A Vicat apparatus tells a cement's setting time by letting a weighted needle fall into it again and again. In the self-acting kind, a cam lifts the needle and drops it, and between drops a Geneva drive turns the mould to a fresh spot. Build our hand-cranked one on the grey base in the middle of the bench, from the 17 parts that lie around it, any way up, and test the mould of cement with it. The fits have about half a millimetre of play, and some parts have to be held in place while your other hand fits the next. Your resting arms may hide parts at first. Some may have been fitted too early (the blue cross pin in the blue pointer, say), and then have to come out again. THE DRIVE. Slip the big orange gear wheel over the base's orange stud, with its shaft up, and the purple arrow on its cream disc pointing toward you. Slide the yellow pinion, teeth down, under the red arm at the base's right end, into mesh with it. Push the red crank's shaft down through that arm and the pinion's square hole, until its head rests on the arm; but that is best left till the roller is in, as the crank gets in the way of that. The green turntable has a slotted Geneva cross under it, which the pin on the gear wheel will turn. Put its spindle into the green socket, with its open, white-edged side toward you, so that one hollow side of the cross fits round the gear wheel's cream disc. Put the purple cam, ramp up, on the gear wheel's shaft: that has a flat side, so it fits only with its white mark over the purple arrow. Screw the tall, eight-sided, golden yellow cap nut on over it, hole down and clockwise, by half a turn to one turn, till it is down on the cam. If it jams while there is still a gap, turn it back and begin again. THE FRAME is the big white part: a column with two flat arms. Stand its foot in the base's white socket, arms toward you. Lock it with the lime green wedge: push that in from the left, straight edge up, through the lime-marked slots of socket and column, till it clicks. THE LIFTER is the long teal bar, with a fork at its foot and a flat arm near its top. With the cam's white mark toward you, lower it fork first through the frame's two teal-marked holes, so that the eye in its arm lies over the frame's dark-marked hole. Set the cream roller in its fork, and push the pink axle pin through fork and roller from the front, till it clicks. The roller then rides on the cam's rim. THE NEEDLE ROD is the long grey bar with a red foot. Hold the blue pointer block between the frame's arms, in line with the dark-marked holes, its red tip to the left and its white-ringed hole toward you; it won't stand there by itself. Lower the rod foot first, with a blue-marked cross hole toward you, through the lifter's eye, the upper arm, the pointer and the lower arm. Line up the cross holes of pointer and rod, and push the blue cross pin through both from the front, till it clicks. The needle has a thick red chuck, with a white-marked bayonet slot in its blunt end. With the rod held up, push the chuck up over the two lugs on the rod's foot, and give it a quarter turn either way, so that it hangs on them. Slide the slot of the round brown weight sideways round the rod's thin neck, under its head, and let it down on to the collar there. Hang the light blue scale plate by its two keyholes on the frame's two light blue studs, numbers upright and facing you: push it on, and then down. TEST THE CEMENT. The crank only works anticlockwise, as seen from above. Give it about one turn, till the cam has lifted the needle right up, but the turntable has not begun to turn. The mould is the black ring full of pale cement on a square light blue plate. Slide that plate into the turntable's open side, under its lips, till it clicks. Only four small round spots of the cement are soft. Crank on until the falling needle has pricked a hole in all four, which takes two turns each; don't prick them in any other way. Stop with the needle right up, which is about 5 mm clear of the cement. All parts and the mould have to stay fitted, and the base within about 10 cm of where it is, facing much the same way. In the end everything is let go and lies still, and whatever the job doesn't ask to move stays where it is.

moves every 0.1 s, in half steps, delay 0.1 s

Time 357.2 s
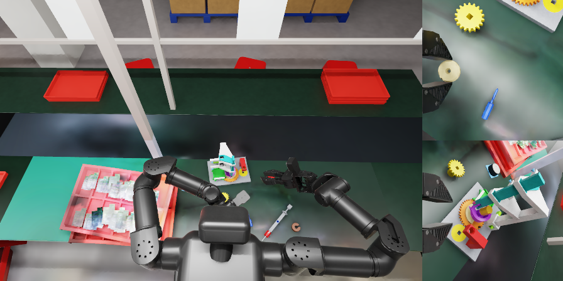C558 R559787369431563536559520578032e634715269 L516811325509598516558508419033e431724344

R466494496478490501495 L477466555517506491490
R466492500480490503500 L477468551515506491490
R466494498480490503494 L477466553517506491490
R466496496478490503494 L475464556517508491490
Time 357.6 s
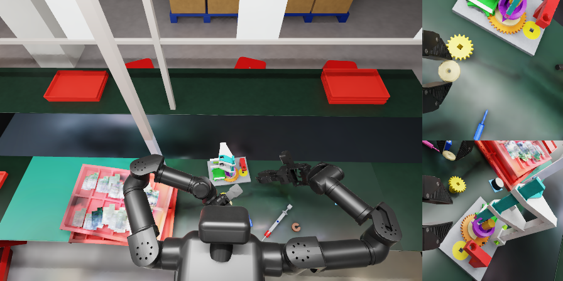C558 R551787367427566518552536577027e633715281 L511803338517594529555515418033e419719341

R466494498480490503500 L477464551517506491490
R468494498478490501500 L475464554517506491490
R466496496476490501500 L475466554515508491490
R466494498480492503500 L475466556517506491490
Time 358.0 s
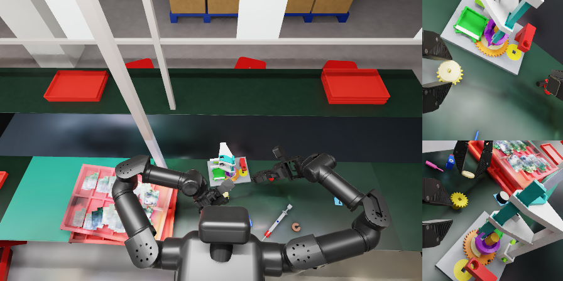C558 R545786365426567504547548574022e630715292 L507797348524589538552521418033e409716337

R460496496476490503500 L488480529510502495490
R453496493468486504500 L496494502
R449496493466484504500
R451498493466486502500
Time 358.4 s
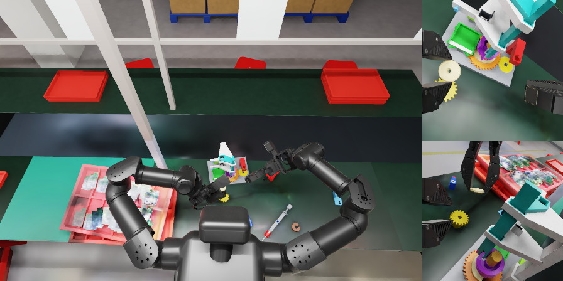C558 R537785363424564484539563567022e623715306 L503793355528585544552525418033e403714334

R453500493470488502500
R460500494474488502500
R470500498478490501500
R484502501490496501500
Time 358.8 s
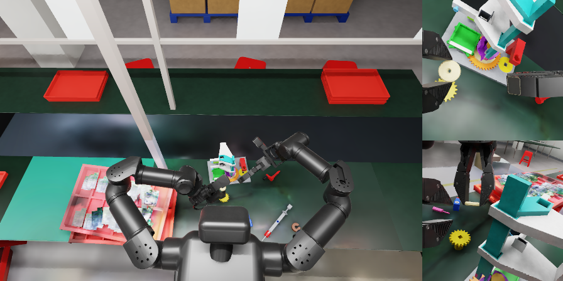C558 R527784361426555461531579553022e609715321 L504793355528585544552525418033e403714334

R488502499492498500500
R488500497488496501500
R484502495488494501500
R486502497490496501500
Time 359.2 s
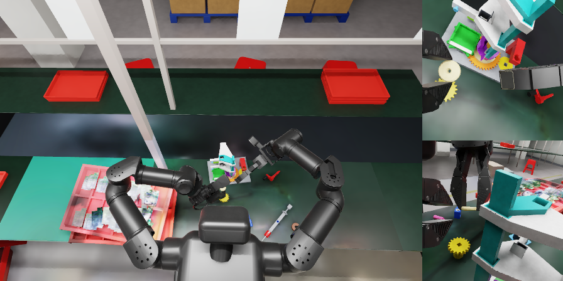C558 R523784361427551455528583548022e603716326 L504793355528585544552525418033e403714334

R488502497490496499500
R488504497490496499500
R488502499492498500500
R496502500
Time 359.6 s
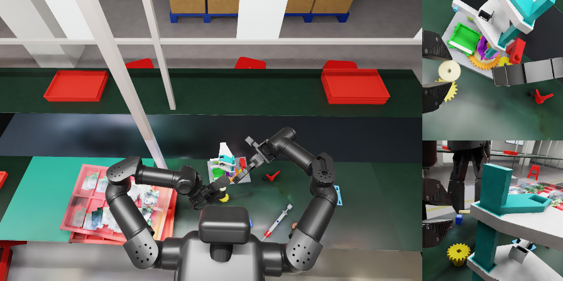C558 R521784360428547449527586543022e598716330 L504793355528585544551525418033e403714334

hold
hold
hold
R496504496
R490508493
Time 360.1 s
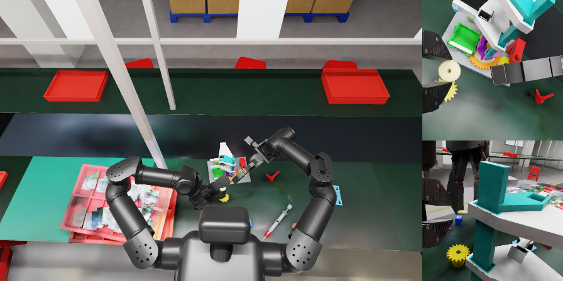C558 R520784360428547449527587542022e597716330 L504793355528585544551525418033e403714334

R477512483502498500500
R471514478
R477510483
R483510489
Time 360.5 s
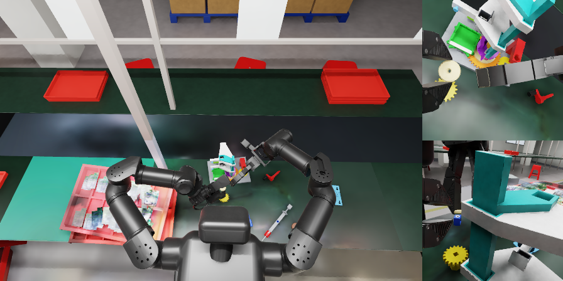C558 R516787357428548449527586543022e597718330 L504793355528585544551525418033e403714334

R481508489
R483506487
R487504491
R488506493
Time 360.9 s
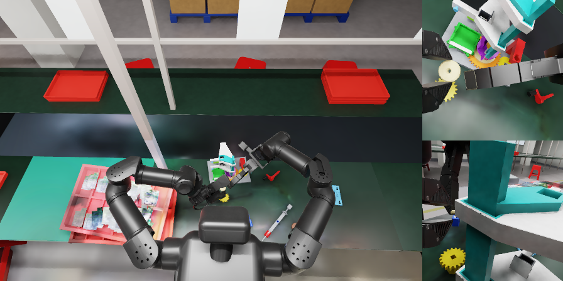C558 R513789355428548449527586542022e597720330 L504793355528585544551525418033e403714334

R488506493
R488506493
R488504493
R492502494
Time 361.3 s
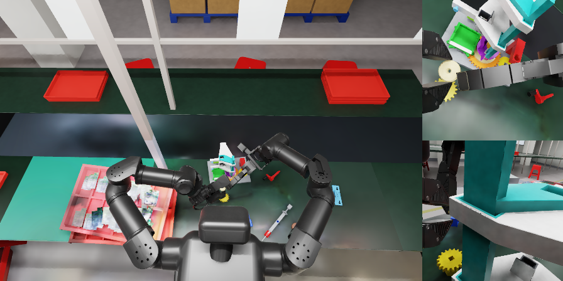C558 R511790353428548449527586542022e597721330 L504793355528585544551525418033e403714334

R496500498
R498498500500500500478
R498498500500500500478
R498498502500500500486
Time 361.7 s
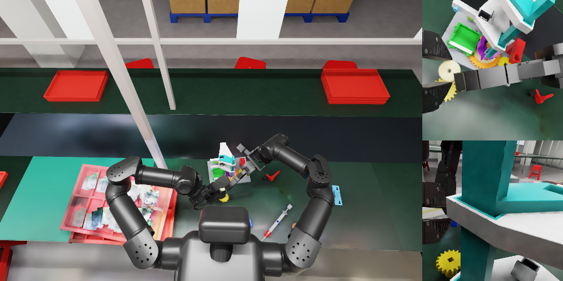C558 R511791353428547449527587542011e597721330 L504793355528585544551525418033e403714334

R498498502500500502492
R498498500502500502492
R498498500500500500492
hold
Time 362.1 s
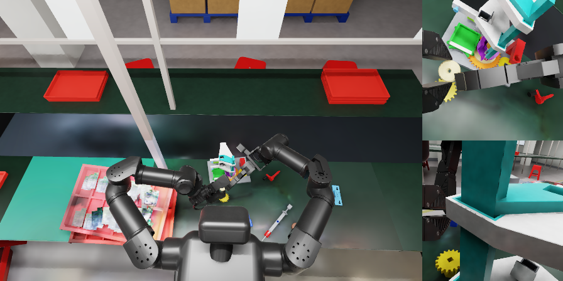C558 R511791353428547449527586543008e597721330 L503793355528585544551526418033e403714334

hold
hold
hold
L502502500500500500514
L502502500500500500514
